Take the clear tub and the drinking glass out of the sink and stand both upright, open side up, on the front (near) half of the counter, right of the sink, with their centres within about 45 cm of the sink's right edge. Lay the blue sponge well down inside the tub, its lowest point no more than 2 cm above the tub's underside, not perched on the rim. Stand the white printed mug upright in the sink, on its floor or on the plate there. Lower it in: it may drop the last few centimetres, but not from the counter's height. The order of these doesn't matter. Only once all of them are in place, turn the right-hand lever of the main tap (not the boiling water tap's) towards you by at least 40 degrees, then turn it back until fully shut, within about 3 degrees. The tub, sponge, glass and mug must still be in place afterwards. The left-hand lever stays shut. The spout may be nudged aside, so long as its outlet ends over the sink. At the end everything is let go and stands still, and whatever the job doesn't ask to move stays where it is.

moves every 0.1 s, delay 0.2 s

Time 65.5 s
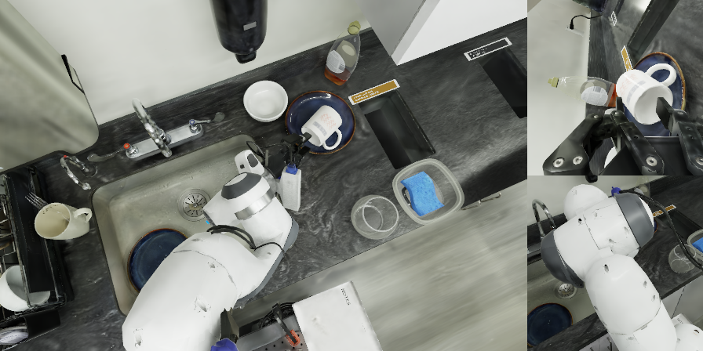C574 R532698332567527569507590457046e479597208

R497503517505497497500
R498503516505497497500
R498504516504497497500
R498505516504497497500
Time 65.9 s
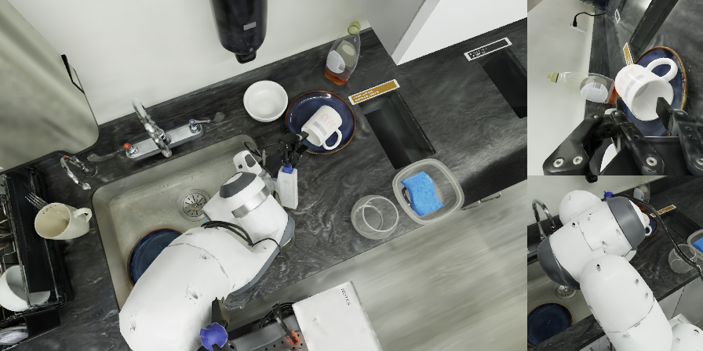C574 R531701334567525570510591459046e476601210

R498503515504498498500
R498501513504498498500
R499498512504498499500
R499497511504498499500
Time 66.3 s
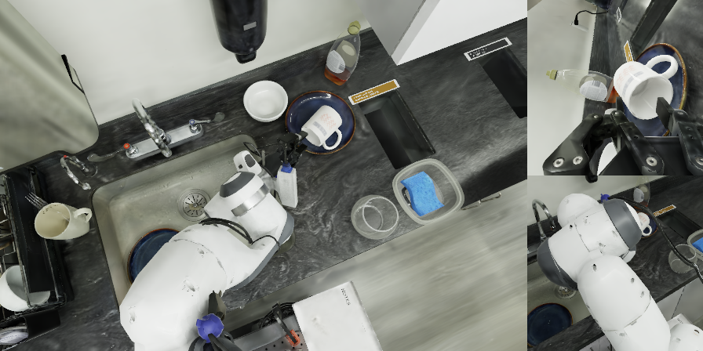C574 R531703336567523571511591459046e475603212

R499497510504498499500
R498497510503498499500
R498498508502498499500
R499499505
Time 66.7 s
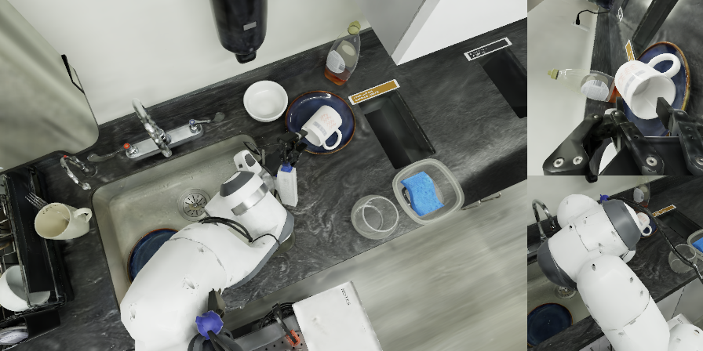C574 R531703337567522571512591461046e475604212

R500500503
hold
hold
hold
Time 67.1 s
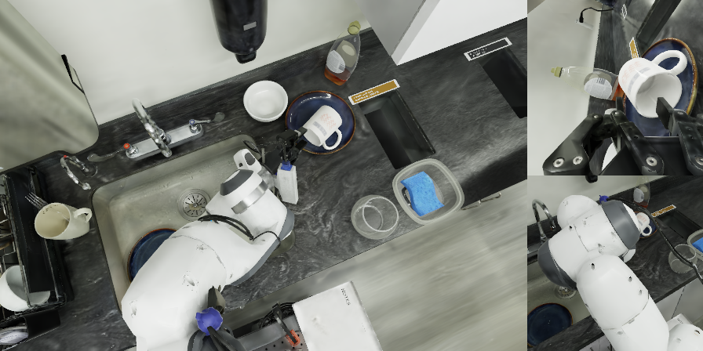C574 R531703339566520573513592462046e475605213

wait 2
R506501507
R513504515501501500500
R519506523
R522510528501500499500
R518511526
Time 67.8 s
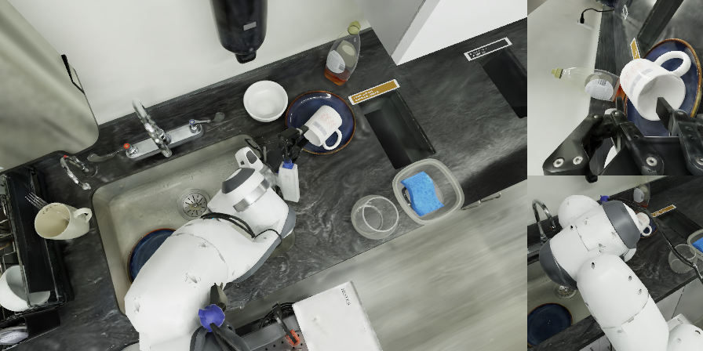C574 R532702341566519572513592463046e476606214

R513512523
R508511519
R506509517
R502506512498499502482
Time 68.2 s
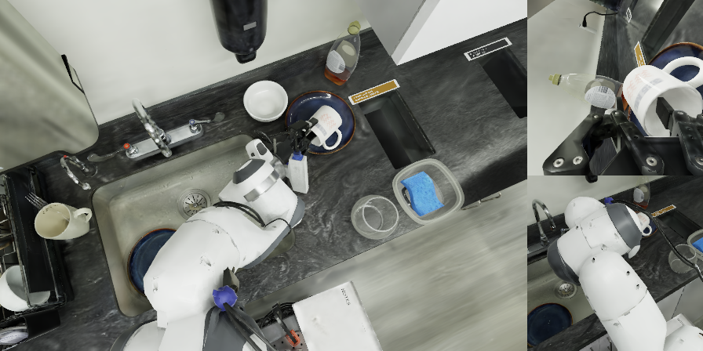C574 R539704347568516572515592465046e478611219

R499503509498499502482
R497501506498499502471
R496500504497499502480
R496499503497499502475
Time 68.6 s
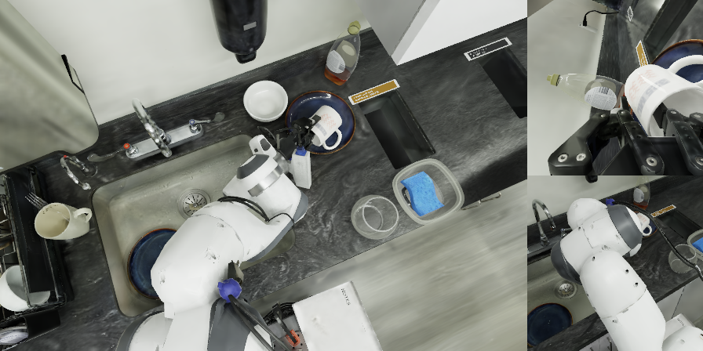C574 R541704350567516572515593466030e479614221

R496497503497499501484
R496496502497499501486
R498499500497500501493
R497487497494500503494
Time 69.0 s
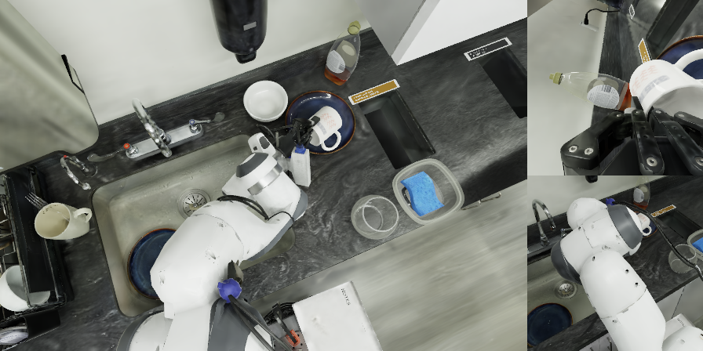C574 R540703351567516573515593466007e479614221

R495475495492500505494
R494462493490500507494
R494451490490500508494
R497458489492501506494
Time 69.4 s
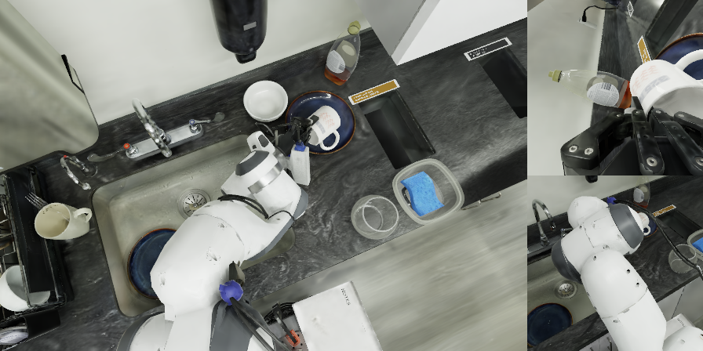C574 R539703352566518573514592465007e480613221

R499472487494501504494
R500486486495501503494
R500496488495501502494
R499498490496501501494
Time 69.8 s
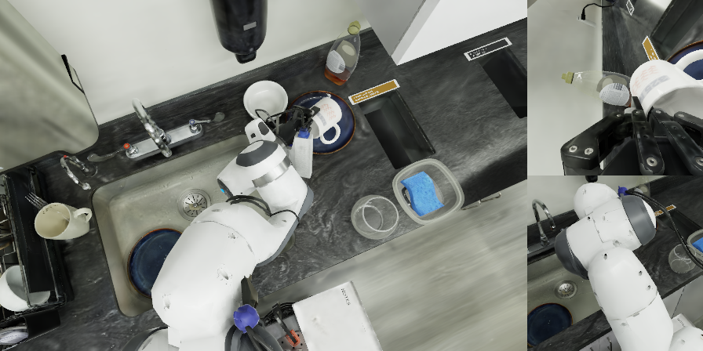C574 R538691352565525572509591460007e484604217

R499496492496501501494
R498494493
R498493495
R499494496
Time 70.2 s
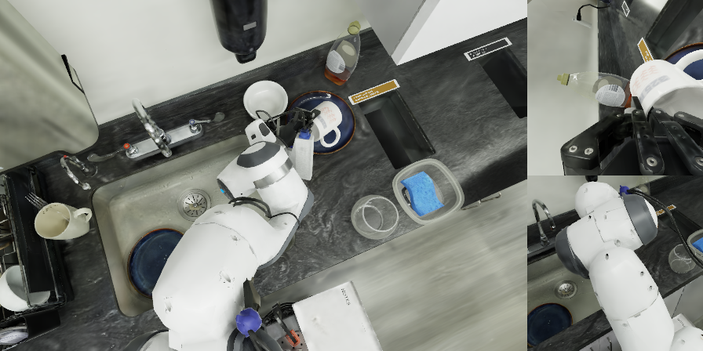C574 R538692350565528571508590457007e484603216

R500497497
hold
hold
R500501502
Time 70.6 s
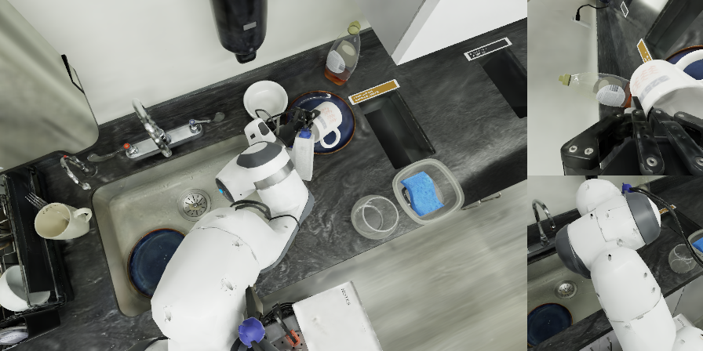C574 R538690349565529570507590456007e485601214

R500500503
R500500503
R500500503
R500500503
R500500503
R500500503
R500500503
R488498497498499503494
R476496492494499507494
R464494486491499511494
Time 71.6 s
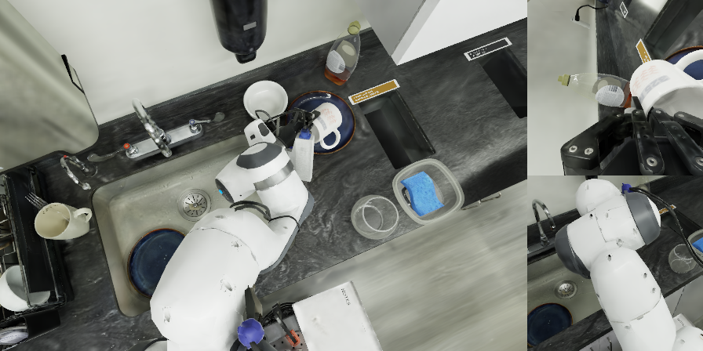C574 R538690349565530570507589456007e485601214

R457490480489499513494
R455490474488499514494
R454494469486499515494
R454499466485499515494
